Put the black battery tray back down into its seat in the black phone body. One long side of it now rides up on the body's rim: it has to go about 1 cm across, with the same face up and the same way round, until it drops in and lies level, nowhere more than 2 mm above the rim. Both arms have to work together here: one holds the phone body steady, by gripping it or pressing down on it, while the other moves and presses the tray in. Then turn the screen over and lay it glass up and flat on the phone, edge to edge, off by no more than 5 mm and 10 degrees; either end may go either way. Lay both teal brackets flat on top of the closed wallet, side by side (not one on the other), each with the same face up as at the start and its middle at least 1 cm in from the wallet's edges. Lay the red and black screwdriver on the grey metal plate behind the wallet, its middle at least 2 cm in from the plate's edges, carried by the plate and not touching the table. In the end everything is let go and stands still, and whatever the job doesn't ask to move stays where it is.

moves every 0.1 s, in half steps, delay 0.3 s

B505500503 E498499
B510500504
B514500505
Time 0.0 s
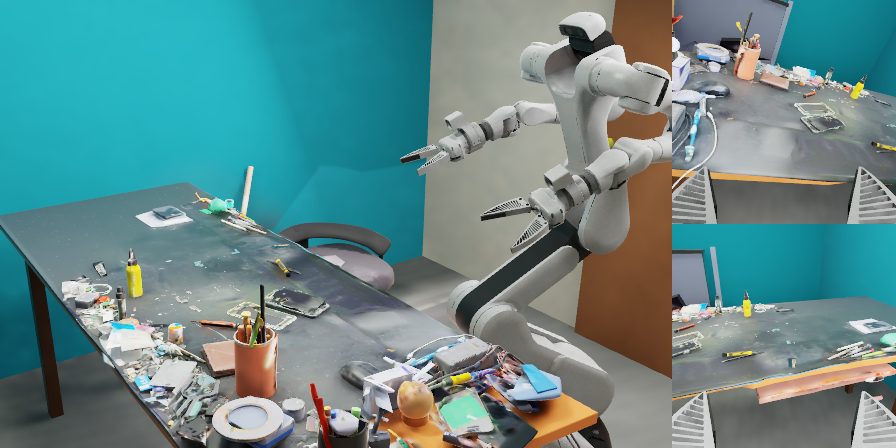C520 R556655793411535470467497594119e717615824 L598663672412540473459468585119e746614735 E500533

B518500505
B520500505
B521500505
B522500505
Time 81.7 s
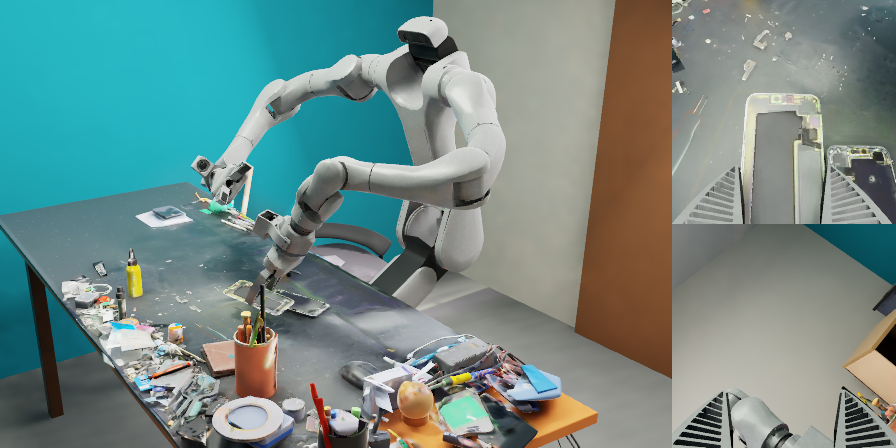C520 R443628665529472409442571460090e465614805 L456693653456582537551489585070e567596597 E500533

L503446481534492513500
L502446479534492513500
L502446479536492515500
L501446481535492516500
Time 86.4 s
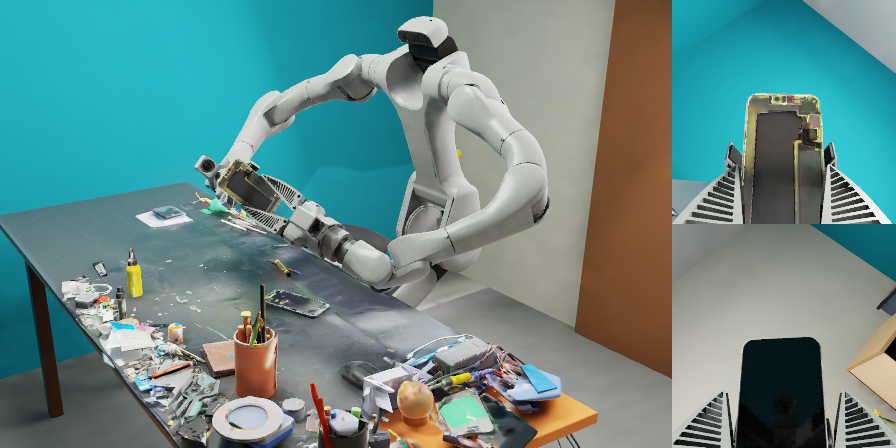C520 R451621639529472408443572460090e461621792 L457626639423468555557426536070e594607602 E500533

hold
hold
hold
hold
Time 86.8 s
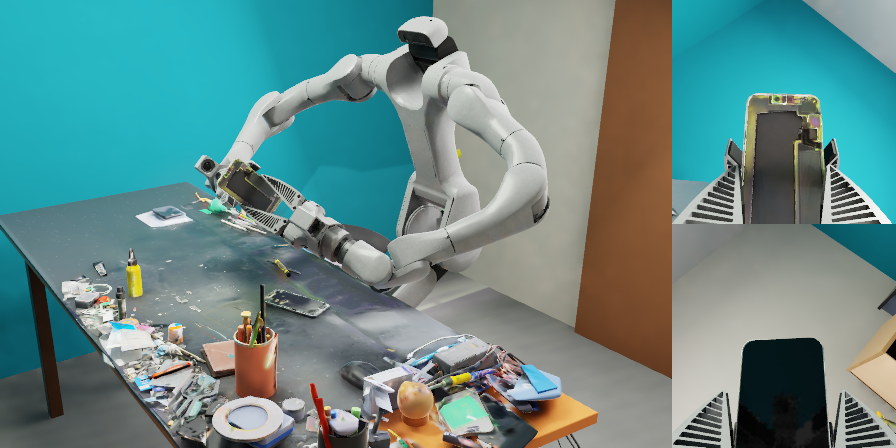C520 R451620638529472408443571460090e461621792 L457626639423468555557426536070e594607602 E500533

hold
R498500499499502502495
R498500499499502502495
R500500500500500500492
R500502500500500500492
R500502500500500500492
R500500500500500500492
R500500500500500500492
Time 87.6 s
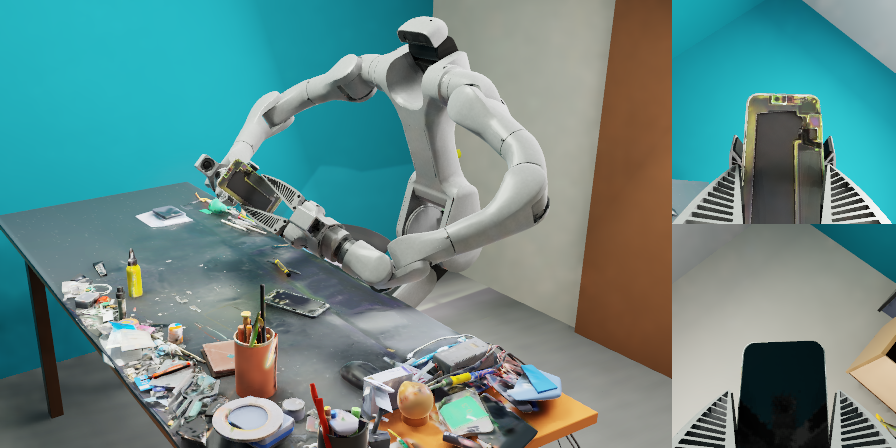C520 R451620637529472408442571460080e461621792 L457626639423468555557426536070e594607602 E500533

R500502500500500500492
R500502500500500500495
R500502500500500500495
R500500500500500500506
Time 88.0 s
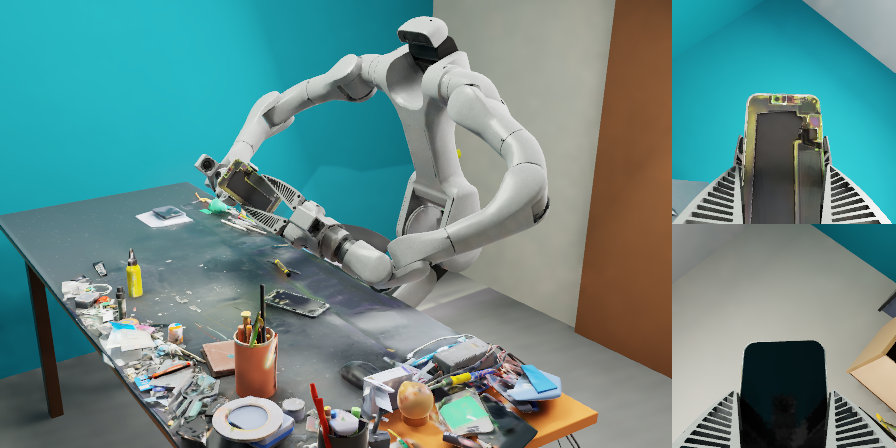C520 R451620637529472408442571460073e461621792 L457626639423468555557426536070e594607602 E500533

hold
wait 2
L500500500498500499521
L500500500498500499521
L499502497500500500514
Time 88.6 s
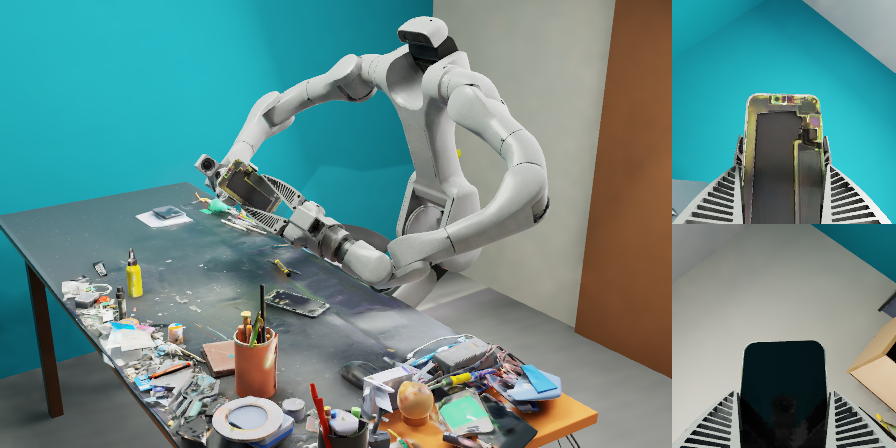C520 R451620637529472408442571460073e461621792 L457626639423468555557426536070e594607602 E500533

hold
hold
hold
hold
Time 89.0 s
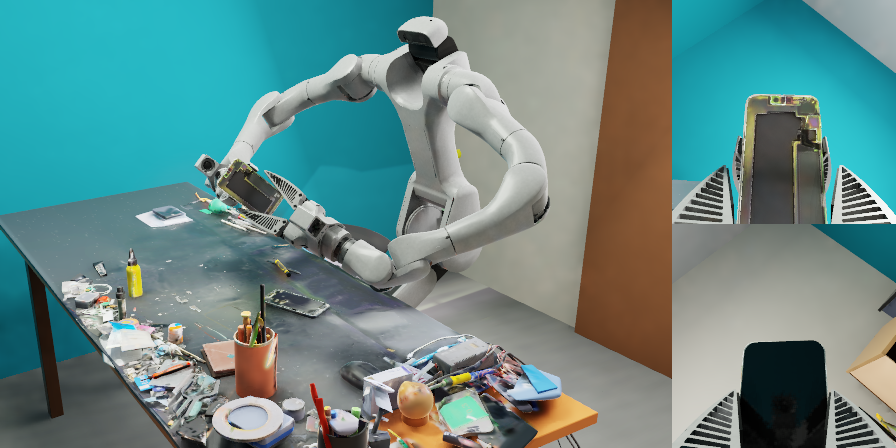C520 R451620637529472408442571460073e461621792 L457625639423468555557426536089e595607602 E500533

L517512478500494500500
L536522457500488500500
L531520461499488497500
R502522518505494511500 L529522457499486497500
R504542537510490521500 L532524445500480500500e535498512
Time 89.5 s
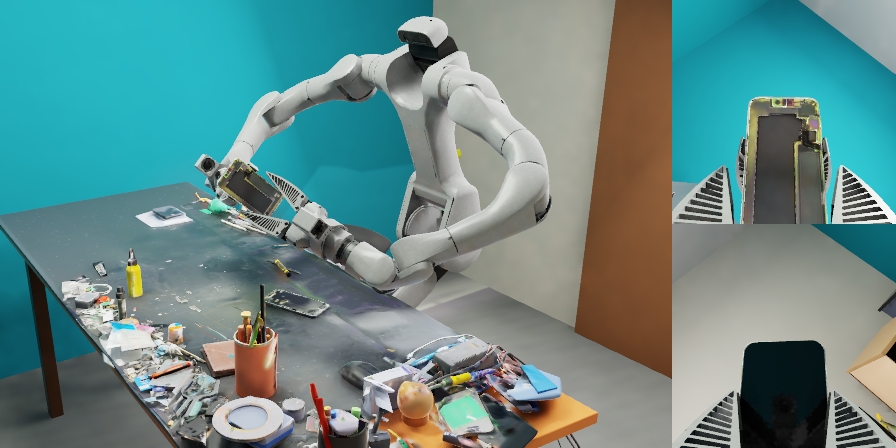C520 R451620637529472408442571460073e461621792 L459626637422468553556426538090e596607602 E500533

R498538532509494518500 L526524457500484500500e530504513
R502538526509492518500 L528536461502484497500
R509548526513488523500 L532528445501478498500
R504536519511490519500 L527522456498482499500
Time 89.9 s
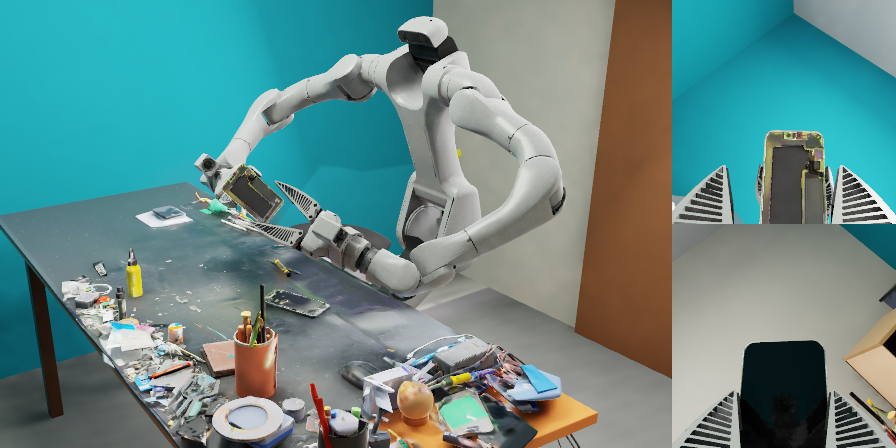C520 R452624642535478409437566460073e460619793 L464629627416468544552427544090e602604603 E500533

R504536519510490521500 L513514485498492499500e518506509
R510550524513486528500 L503502495e513512509
R512554525514484529500 L504516505
R510552524514484529500 L501512503
